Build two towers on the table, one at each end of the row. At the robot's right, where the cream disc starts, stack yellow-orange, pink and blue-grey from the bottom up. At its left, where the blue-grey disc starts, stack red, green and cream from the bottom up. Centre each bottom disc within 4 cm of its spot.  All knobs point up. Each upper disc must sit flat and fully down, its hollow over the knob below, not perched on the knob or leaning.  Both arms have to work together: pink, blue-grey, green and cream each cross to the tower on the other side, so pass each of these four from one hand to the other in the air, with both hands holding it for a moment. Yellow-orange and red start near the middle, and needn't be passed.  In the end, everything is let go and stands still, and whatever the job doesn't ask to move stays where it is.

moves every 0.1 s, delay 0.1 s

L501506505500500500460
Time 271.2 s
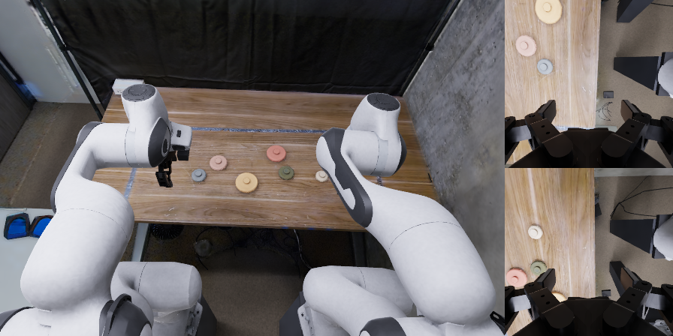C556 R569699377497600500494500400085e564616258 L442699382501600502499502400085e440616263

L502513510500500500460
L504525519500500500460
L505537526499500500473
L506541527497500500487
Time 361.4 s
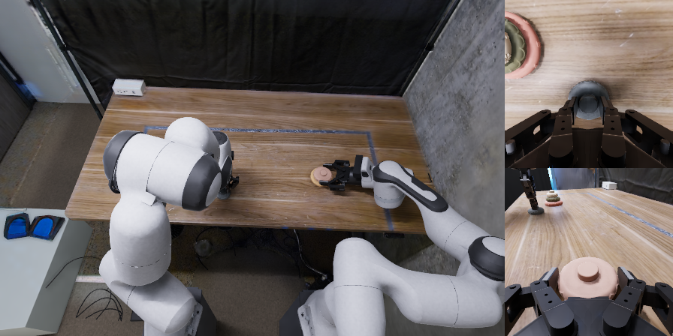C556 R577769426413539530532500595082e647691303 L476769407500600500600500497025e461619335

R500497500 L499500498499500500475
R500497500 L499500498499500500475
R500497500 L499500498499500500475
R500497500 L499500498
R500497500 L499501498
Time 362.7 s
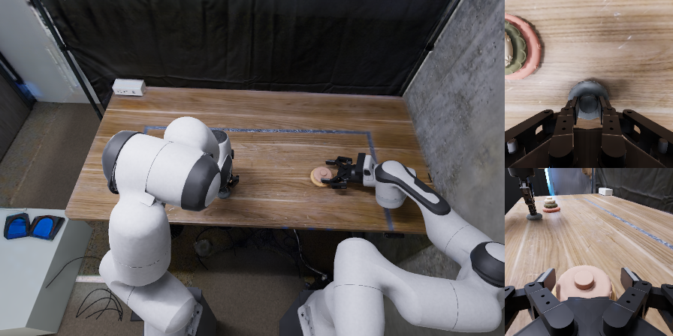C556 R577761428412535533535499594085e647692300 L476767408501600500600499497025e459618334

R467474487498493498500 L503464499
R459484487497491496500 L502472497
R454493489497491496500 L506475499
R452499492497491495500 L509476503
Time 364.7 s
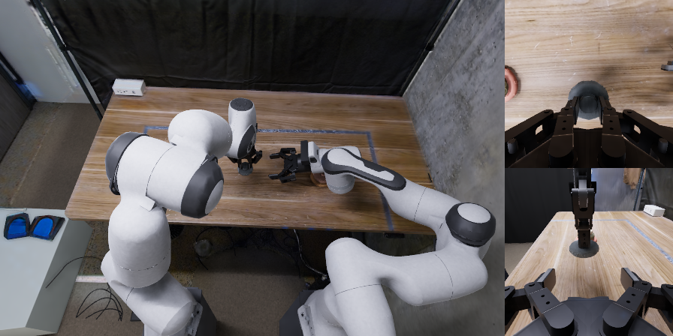C556 R518749422406533507507499600085e640689328 L499749422503600500600497495025e462618332

R475508503498496495500e484478532 L511497501499498504490
R477508504498496495500 L510496501499498503490
R483508504499497495500 L506497501500497503490
R487508504499498495500 L505497500500497503490
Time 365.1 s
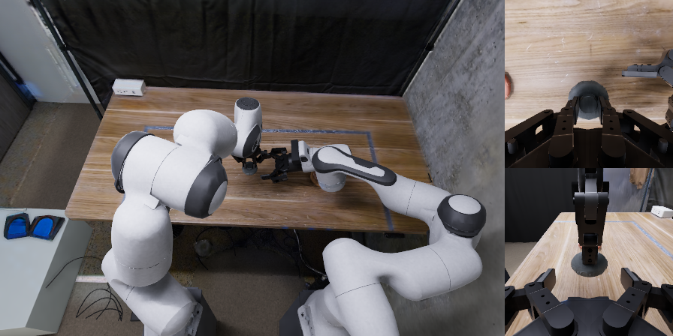C556 R510750422406534503503499600085e637689334 L503749423503600500600497495025e464619333

R490507504498499495500 L505497499500497503490
R491507503498500495500 L505497499500498503490
R491507503498500495500 L505497499500498503490
R490507503498499496500 L505497499500498504490
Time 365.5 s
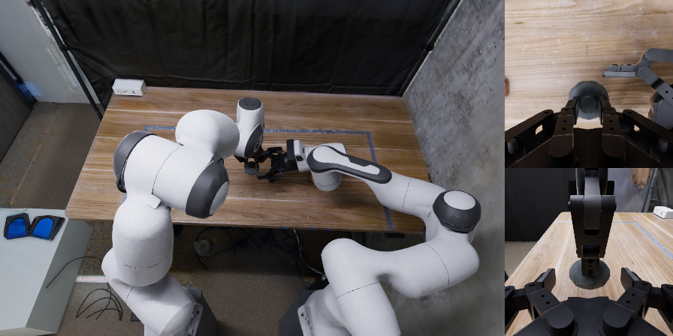C556 R507750422406534504503499600085e636689336 L505749423503600500600497495025e465620333

R489507502498499496500 L505497500500497504490
R490507503498499496500e487476519 L504497500500498504490
R493507503498500496500e488476517 L502497500500498504490
R496507503499499495500 L499497500500498503490
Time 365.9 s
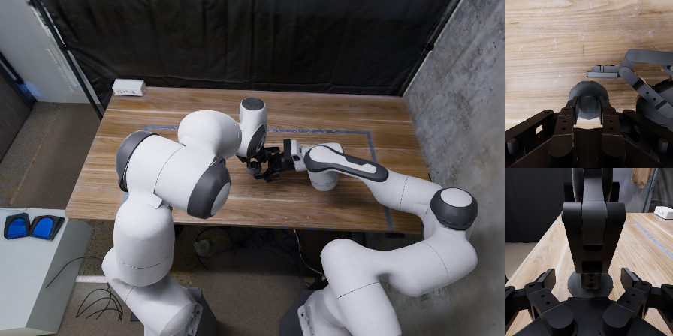C556 R504749422406533503504500600085e635689338 L507749423503600500600497495025e465620333

R499508503500499495500 L498497500500498503490
R501508503500499495500 L497497500500498503490
R501507503500499495500 L497497500500498503490
R500507502500499495500 L497497500500498503490
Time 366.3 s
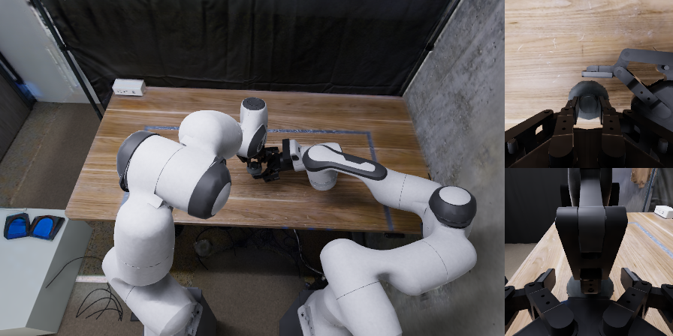C556 R504749422406534503504501600085e634687340 L507749423502600500600498496025e466620334

R500507502500499495500 L498497500500499503490
R501507501500499495500 L498498500
R503506501500500496500 L498498500
R504505500 L498499500
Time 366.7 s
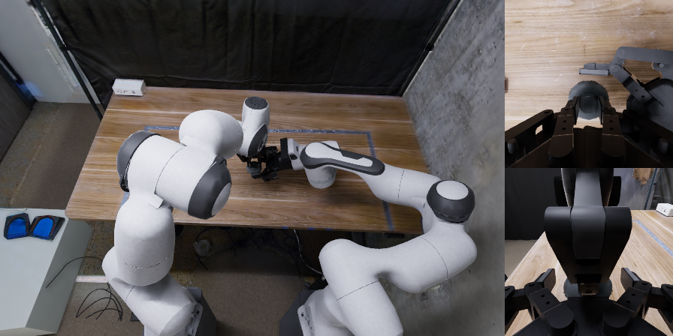C556 R503751423407538502502500600085e632684342 L507748423500600500600500497025e466620333

R504503499 L498500500
R502501498
hold
R499498499
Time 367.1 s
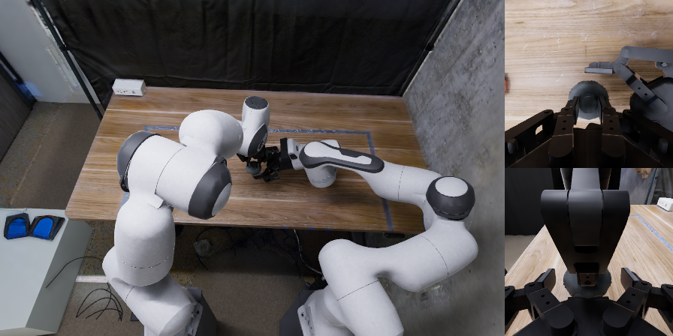C556 R505752423408540502503500600085e632681342 L506748423500600500600500497025e466620333

R499497499
R498497499
R498497499
R498497499
R499497499
R499497500
R499497500
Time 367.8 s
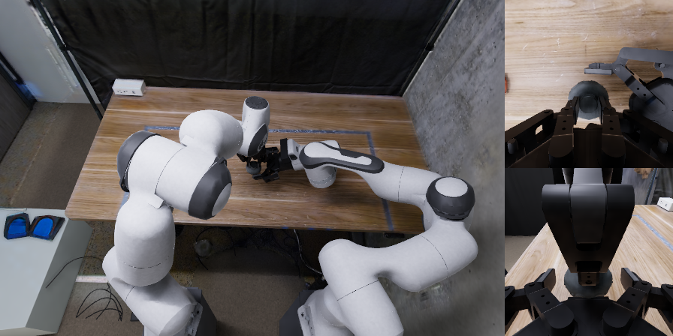C556 R504752423408539502503500600085e632682342 L506748423500600500600500497025e466620333

R500497500
R499498500
R500498500
hold
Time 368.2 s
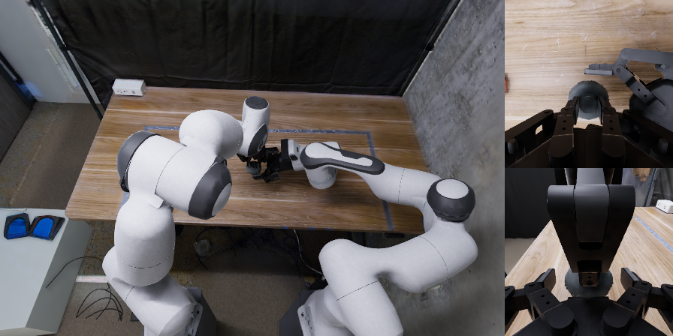C556 R504751423407537503503500600085e632683341 L506748423500600500600500497025e466620333

hold
hold
hold
hold
R501501500500499500460
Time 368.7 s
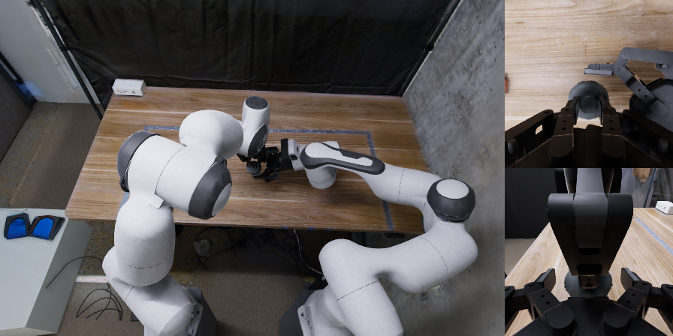C556 R504751423407537503503500600085e632683341 L506748423500600500600500497025e466620333

R501501500500499500460
R500501500500499500460
R500501500500499500460
R500501500500499500460
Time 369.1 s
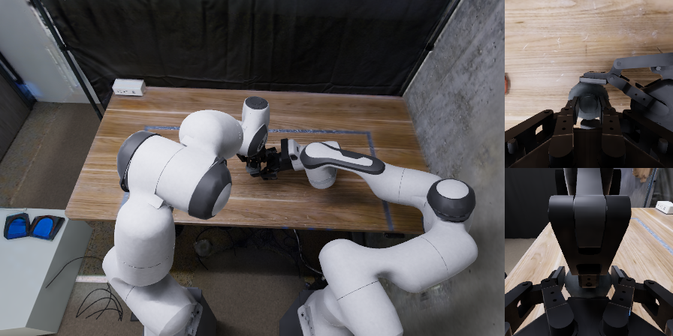C556 R504751423407537503503500600059e632683341 L506748423500600500600500497025e466620333

R500501500500499500460
R500501500500499500460
hold
hold
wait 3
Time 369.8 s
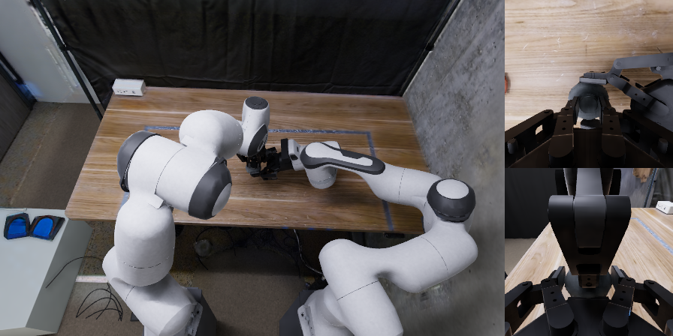C556 R504751423407537503503500600059e632683341 L506748423500600500600500497025e466620333

hold
hold
hold
L500499500500500500518
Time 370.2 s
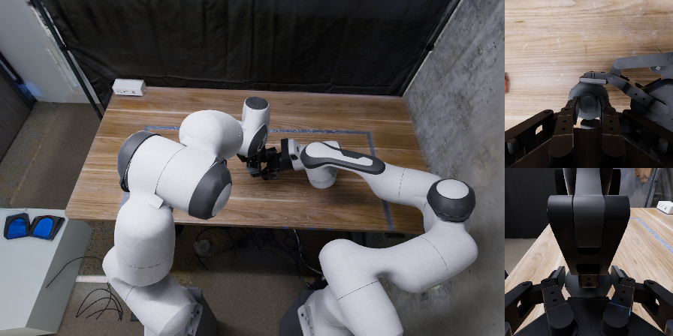C556 R504751422407537502502500600059e632683341 L506748423499600500600501497025e466620333

L500499500500500500518
L500497500500500500518
L500495500500500500513
R500502501 L500487500
